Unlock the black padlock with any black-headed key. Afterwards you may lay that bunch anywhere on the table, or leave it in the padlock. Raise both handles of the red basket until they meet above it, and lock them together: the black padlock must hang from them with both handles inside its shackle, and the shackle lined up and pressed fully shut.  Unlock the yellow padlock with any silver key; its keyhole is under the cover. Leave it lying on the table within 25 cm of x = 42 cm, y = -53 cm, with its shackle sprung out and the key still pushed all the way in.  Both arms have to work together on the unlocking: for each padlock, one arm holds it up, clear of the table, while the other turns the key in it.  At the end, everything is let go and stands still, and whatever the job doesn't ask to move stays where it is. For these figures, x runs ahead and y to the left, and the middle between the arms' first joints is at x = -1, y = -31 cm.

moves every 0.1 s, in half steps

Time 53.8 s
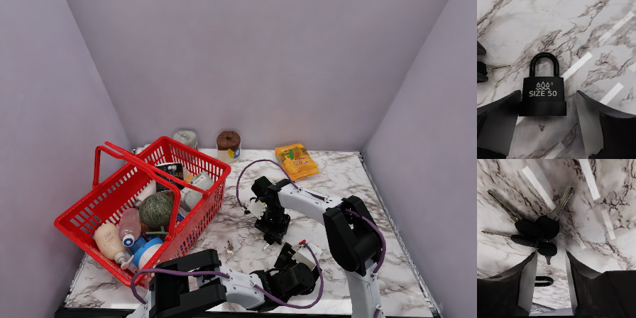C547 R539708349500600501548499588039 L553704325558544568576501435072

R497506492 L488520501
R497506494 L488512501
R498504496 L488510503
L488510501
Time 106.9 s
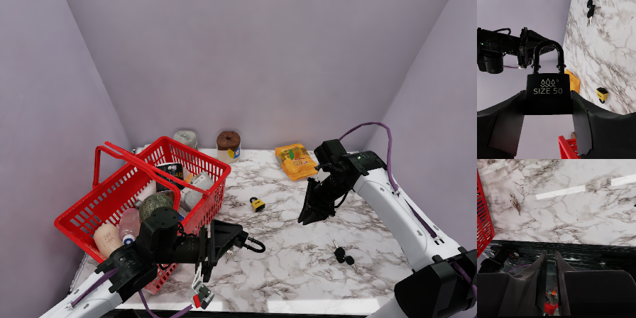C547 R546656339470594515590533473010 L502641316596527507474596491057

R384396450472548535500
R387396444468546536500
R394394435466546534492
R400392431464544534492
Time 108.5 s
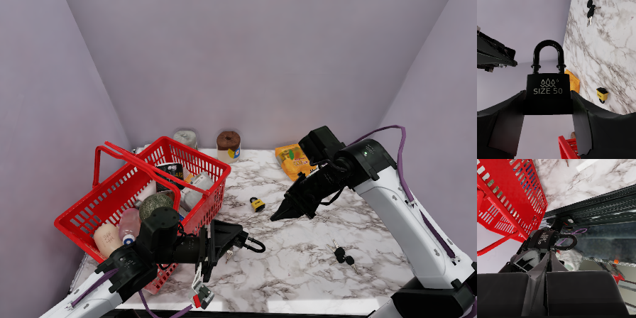C547 R524633327452587508566542438000 L502641316596527507474596491057

R498504500
hold
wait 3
R488528501
R476554501
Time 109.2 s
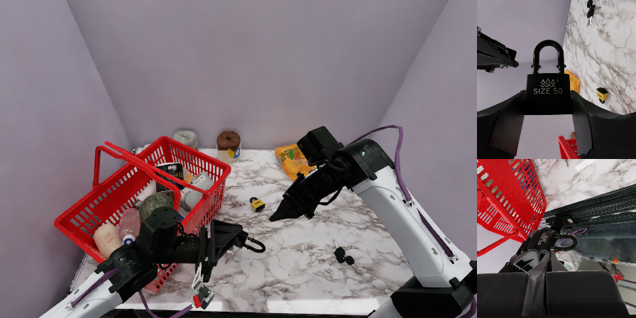C547 R523635326452588506567541439000 L502641316596527507474596491057

R466574498
R461570496
R469530491513504505500
R476500486517506506500
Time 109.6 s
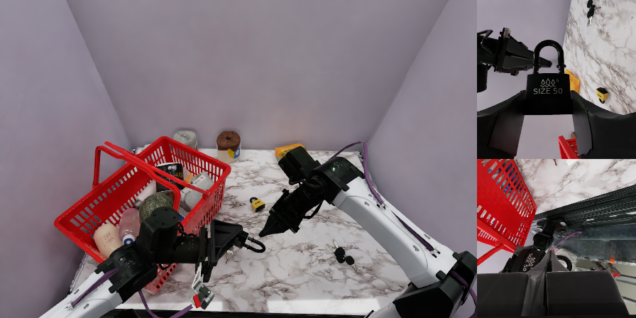C547 R517647323454589500570536439000 L502641316596527507474596491057

R484476480517508506500
R491474473513508505500
R495478470508508503500
R495484470506508501500
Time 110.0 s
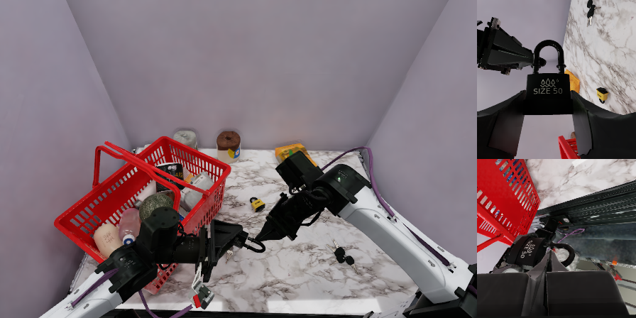C547 R514644318452588504569541440000 L502641316596527507474596491057

R495490470506508499500
R495492468506508499500
R495494470506506499500
R497496476504508502500
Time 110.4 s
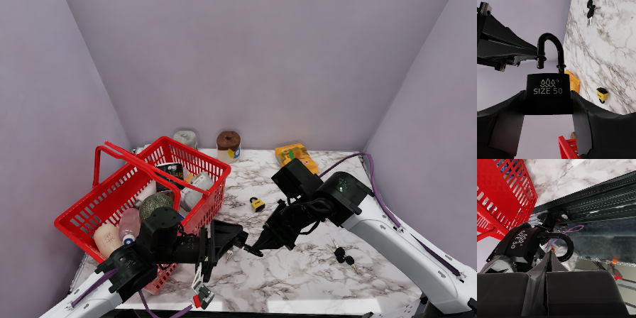C547 R512643312452588504569541440000 L502641316596527507474596491057

R498500482504508502500
R498506484504508502500
R494510487506506501500
R495514490506506501500
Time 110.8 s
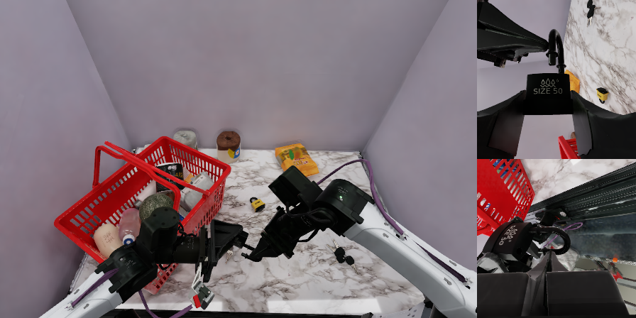C547 R511644308453588504569540440000 L502641316596527507474596491057

R496518496508506501500
R496520504508506501500
R497522506508506503500
R495522509508506503500
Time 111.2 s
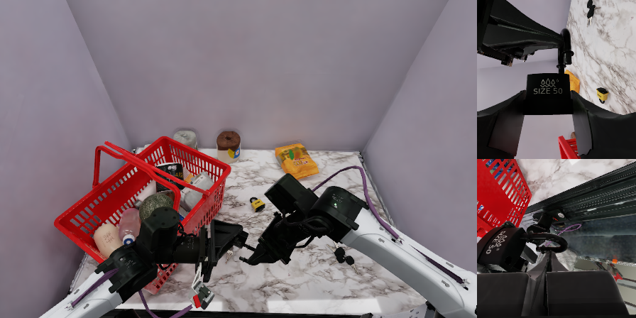C547 R510648306453588503569539439000 L502641316596527507474596491057

R498504504508506503500
R500482500508506503500
R502466496509506505500
R504458496509506505500
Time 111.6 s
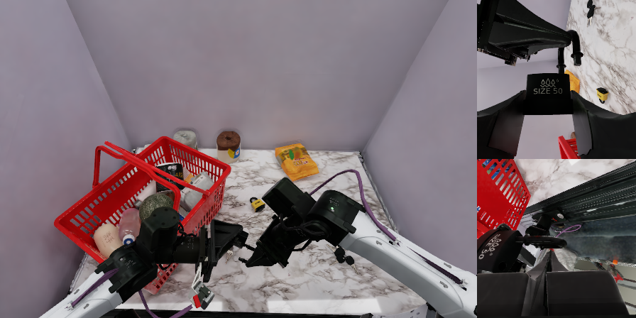C547 R509649305453588503569539439000 L502641316596527507474596491057

R509430491508506503500
R516408484508506503500
R517424488506506501500
R517462494504506498500
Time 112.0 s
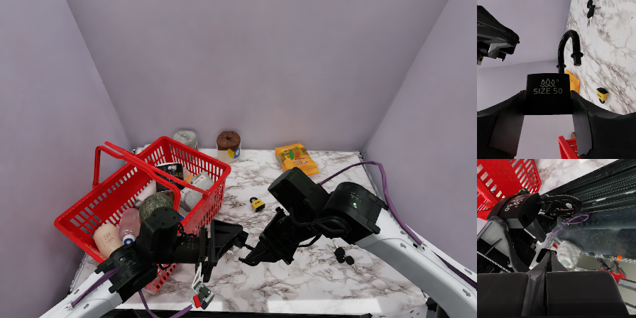C547 R508636303449586507567545441000 L502641316596527507474596491057

R518502498499506492500
R514510502499506492500
R511506505501504494500
R509506505502504496500
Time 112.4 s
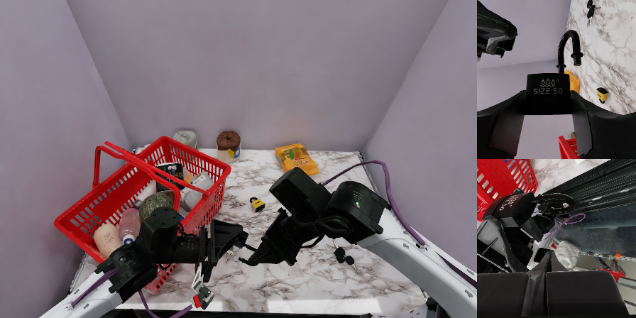C547 R510636303451587506568542440000 L502641316596527507474596491057

R505504506
R503502506
R502500504
hold
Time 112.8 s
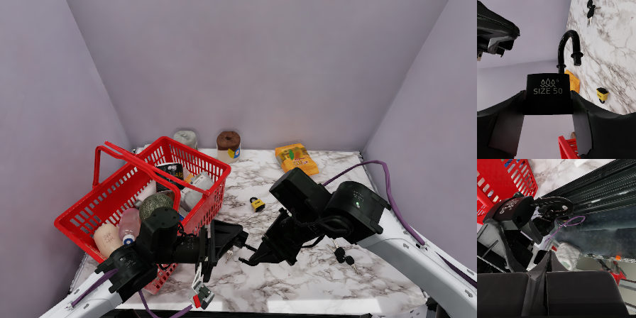C547 R510637303452588508567542439000 L502641316596527507474596491057

hold
hold
R516474498
R530448495
R509444487508484501514 L494482503496502504490
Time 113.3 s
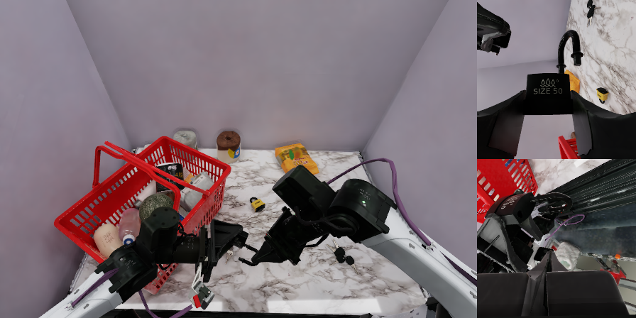C547 R512632303452587509567543439000 L502641316596527507474596491057

R480454480514470502506 L490466503493504507490
R453484473518456498506 L479448508487504507490
R436500471520448498500 L473444509483504508490
R431496473526446501505 L459452509473500511490
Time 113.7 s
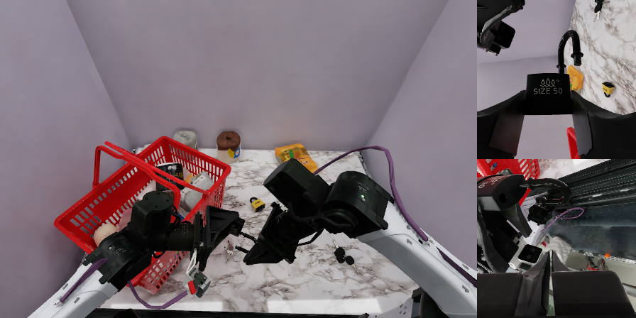C547 R506628299450586506576547454004 L499630320596527509474596488057

R431486479533448506505 L453462507465496512490
R432480485535452510506 L442466506457490511490
R431478494536456514500 L436472505453486509490
R446484502530466513500 L451490495456490507490
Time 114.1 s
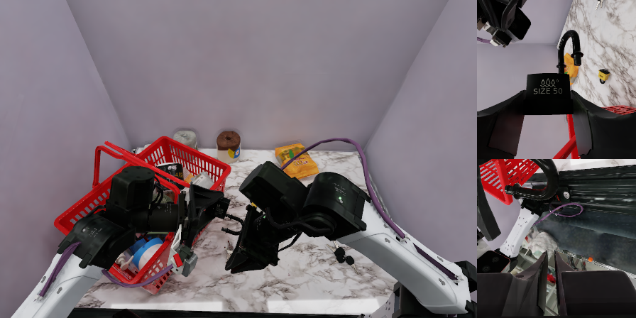C547 R497627296447585505582553478010 L489619326594531516473593474057

R448484506530472513500 L449496492452486503490
R447484508530472513500 L447500490448482502490
R443478510532474517505 L437492493445474498490
R439478513532474517505 L433486495445470496490
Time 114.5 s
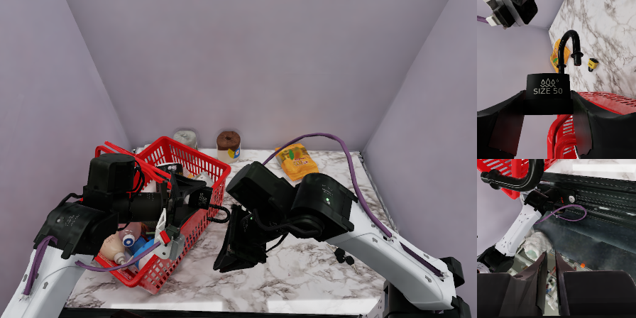C547 R491626296443582507582557493013 L480614329590535525478588457057

R444480518530478517505 L436492487445470492490
R444476520530482517500 L440498482443468490490
R448476522530484519500 L443504480442468486490
R450476524530486519500 L445504478444466484490
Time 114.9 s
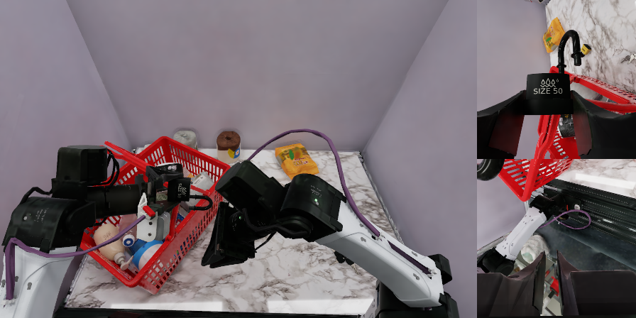C547 R485625298439578512579561505016 L468610330584538538492579440057

R450474526530486519500 L449506477446466482490
R451474530528488517500 L451506475445466480490
R451476532528488517506 L455508475447466478490
R453474533528490517506 L457508473449464475490
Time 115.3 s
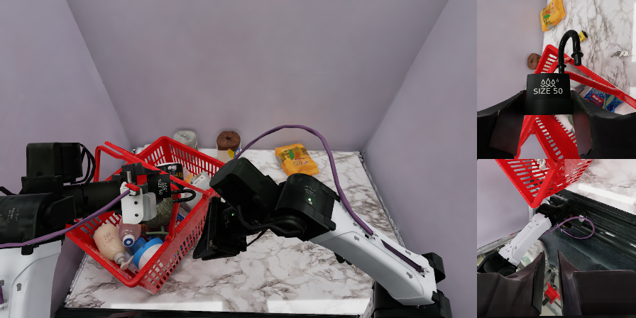C547 R481624302435574516576564514019 L458607331576540550511569428057

R458472535528490517506 L461512470451464473490
R458468537530492519500 L462512470451464473490
R458466543530494519500 L461508474455462473490
R459466547532496519500 L460504480459460470490
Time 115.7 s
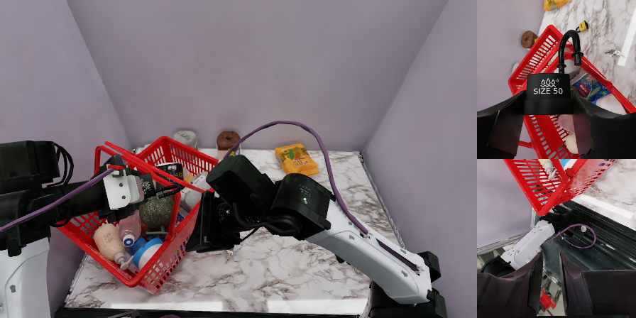C547 R477622305431569521572565522023 L449606329567542561533557424057

R460466553532496519505 L454502487464458470490
R460464557534496518505 L451500491471454471490
R463460562534496518506 L449500494473454471490
R465456568536498520500 L449500494475454471490
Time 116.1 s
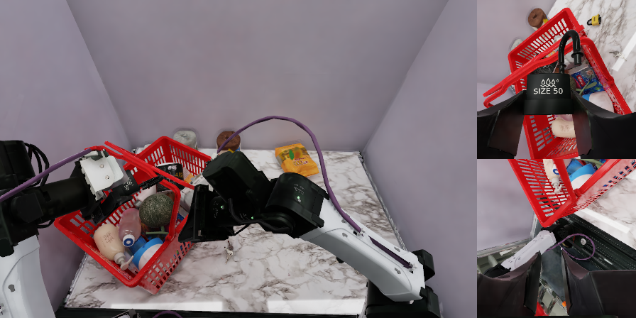C547 R473620310428564527569566530029 L440603329555542573555547431057

R468454572538498520500 L445504494474452469490
R470454572540498518500 L445510494474452469490
R470456574542498516505 L447518490474452465490
R470458576544498515505 L451522489474454463490
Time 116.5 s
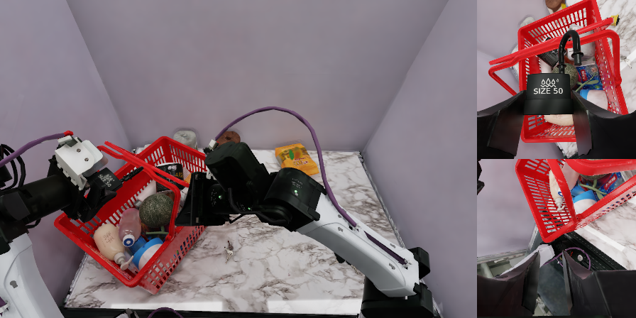C547 R471617318425556535566564539033 L430601329539541582575537445057

R472456577548498513507 L454530487474456461490
R474452579550496513500 L458536486473458459490
R473452583555494510506 L468550485471462453490
R471452588559492508500 L474564485466464449490
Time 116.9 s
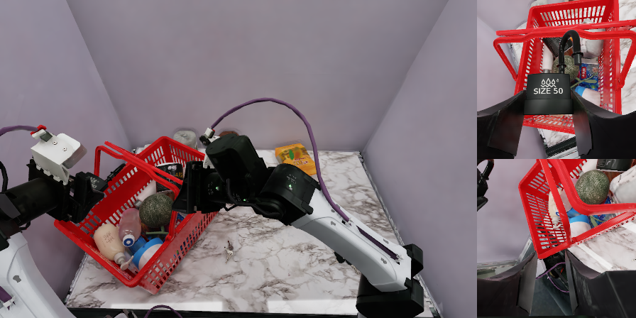C547 R469615327423548542564557552040 L422603327527543586590522461057

R471452584563490503506 L489582487464474446490
R471450580566488501500 L499588490466482447490
R469452570568484499506 L504586504475494458490
R469456564568482497500 L504580518487502471490
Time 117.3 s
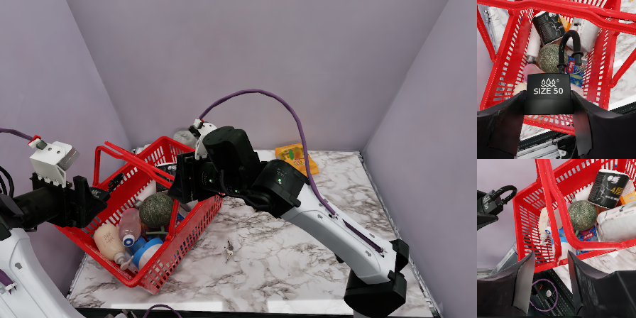C547 R465613336422540548562540568046 L420615327528550582595499469057

R468460554566482493505 L509568531498514484490
R467462546560482493500 L512556539507520493490
R472464535552484496500 L516544536510522497490
R475466527544486497500 L520534532512522497490
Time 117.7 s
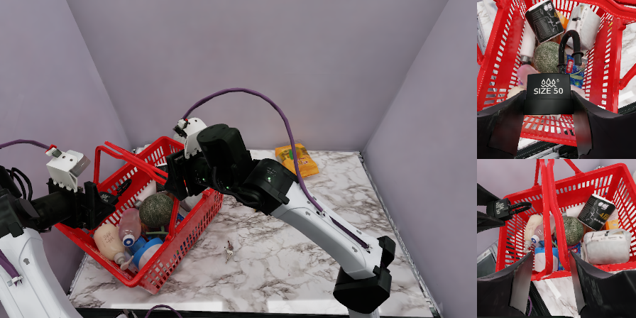C547 R462612341420535549558520579050 L420624332533549580593497463057

R478468521536488500500 L523526526512522497490
R478468517532488500500 L526522519512522497490
R477472513526490503500 L530520515510520495490
R479472510525490503500 L529518511510520495490
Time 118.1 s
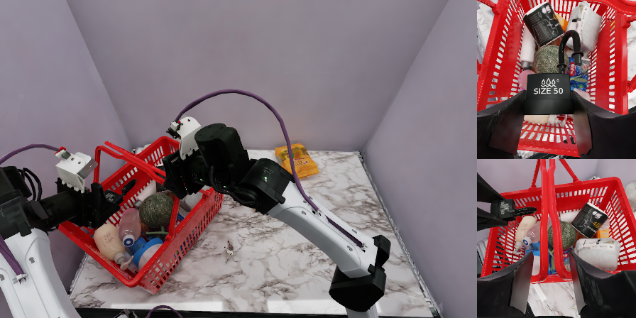C547 R461612343420533550555509583050 L420627335536548580591500459057

R481472510523492504500 L529518511509520493490
R481470510523492506500 L529518509507520493490
R479470510523492506500 L529520509507520493490
R481470508519492506500 L529516505505518493490
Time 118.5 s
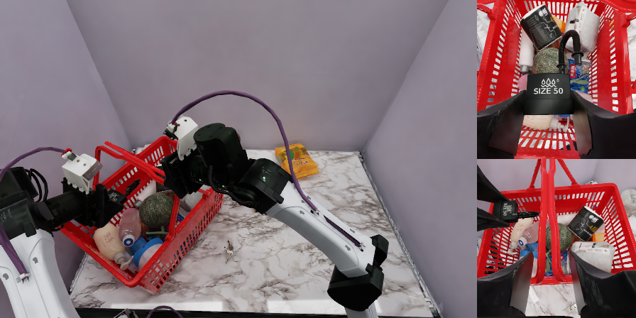C547 R460612344419532550554504584050 L421629337539546580589502455057

R481472506515492506500 L526512501505516493490
R482474504513494509500 L524508497503514492490
R486476502511494507500 L524508497503512492490
R488478499509494507500 L524510495503512492490
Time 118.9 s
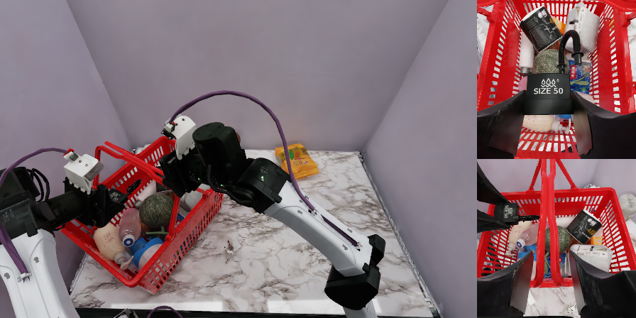C547 R459611344419531550553501585050 L422629337540545580588503454057

R488478499509494507500 L524510495501512492490
R488480499507496507500 L522508496501510492490
R490482501507496507500 L516502496501508494490
R492488501505498506500 L510504497499506494490
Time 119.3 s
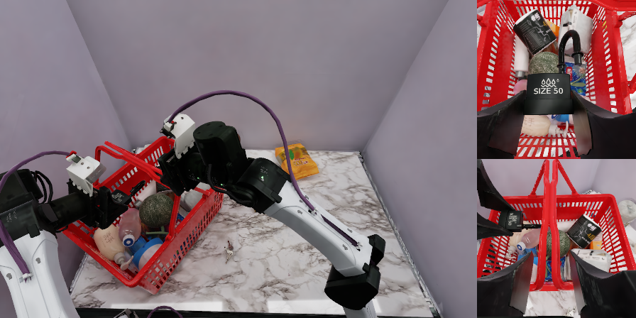C547 R458609345417527549551500586050 L424630337545543578586502450057

R496494498 L506502497
L502504498
R500506498 L500504496
R502508498 L500506496
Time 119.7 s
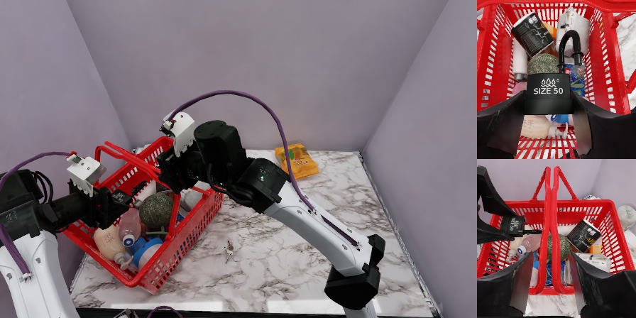C547 R457608345417524549551500586050 L425630337546542578586502448057

R502508498 L498504498
R502508498 L498504500
R502508498 L496502500
R504502498 L496502500
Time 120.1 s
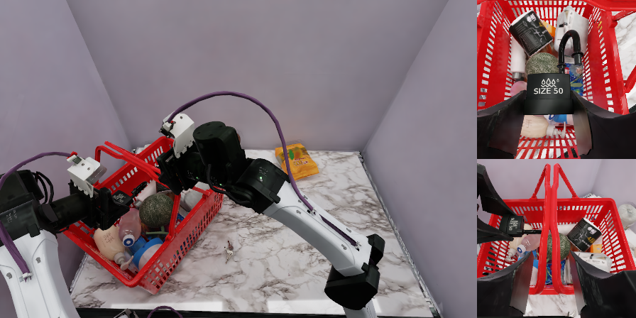C547 R457609345417525549551500586050 L425630337547543577586500448057

R504500498
R504498498
R504498498
R504496498
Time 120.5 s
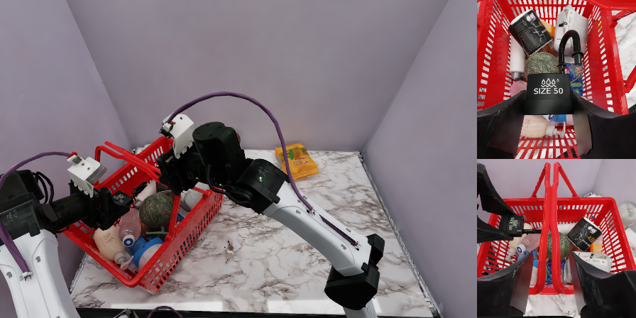C547 R457610345417526549551500586050 L425631337547543577586500448057

R504496498
R506510495
R509522491498502500500
R509526491
R507494493503502508500
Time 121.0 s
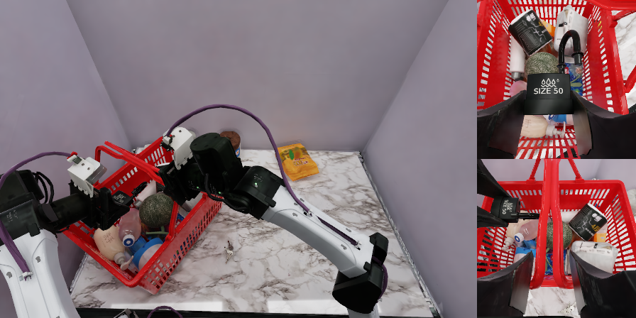C547 R458620343419534547550500586050 L425631337547543577586500448057

R504470498508502515500
R504460502508502517500
R506468501508502515500
R502472504506502513500
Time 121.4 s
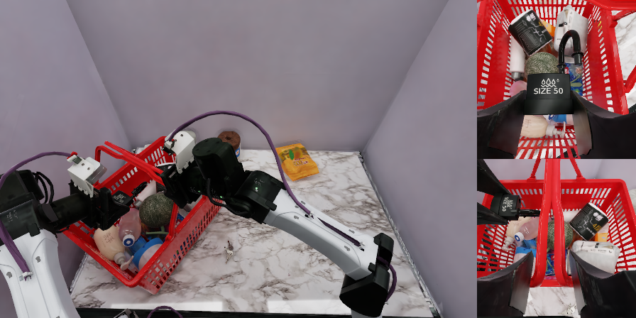C547 R458621343418532548550500587050 L425631337547543577586500448057

R502478504505502511500
R502482504505502511500
R504480504505502511500
R504472504505502511500
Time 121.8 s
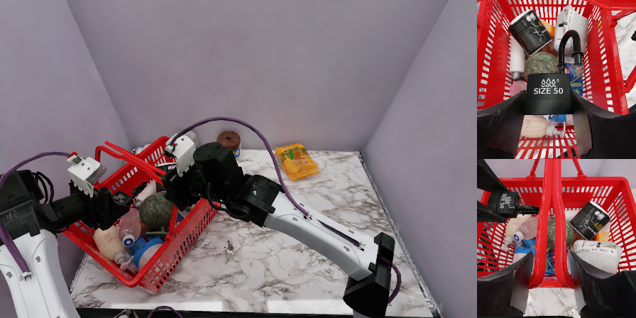C547 R458623343418531547550500587050 L425631337547543577586500448057

R504464504505502511500
R504466504505502510500
R504466504505502510500
R504466504505502510500
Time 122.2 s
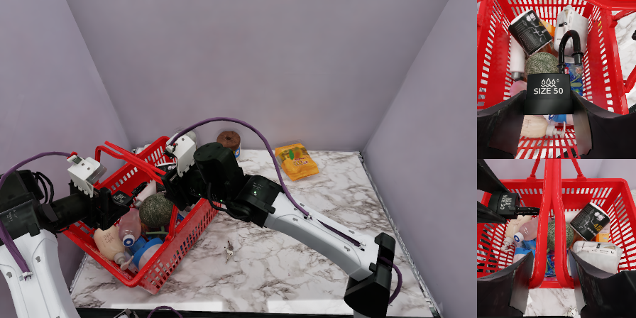C547 R458622343417530548550500587050 L425631337547543577586500448057

R504468504503502510500
R506474503503502508500
R504484504
R502496504
